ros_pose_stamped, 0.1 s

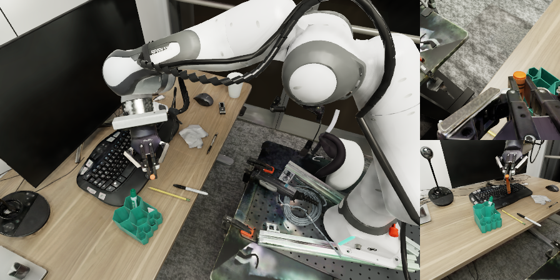R 577 192 223, -47 54 -70, 76 65 0, 14. Camera 257 453 831, 29 -57 -77, -89 -45 0
pose: {position: {x: 0.5770, y: 0.1920, z: 0.2227}, orientation: {x: -0.384, y: -0.838, z: -0.159, w: 0.354}}
gripper: {position: 0.0139}

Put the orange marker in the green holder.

pose: {position: {x: 0.5843, y: 0.2327, z: 0.2371}, orientation: {x: -0.385, y: -0.821, z: -0.176, w: 0.383}}
gripper: {position: 0.0000}
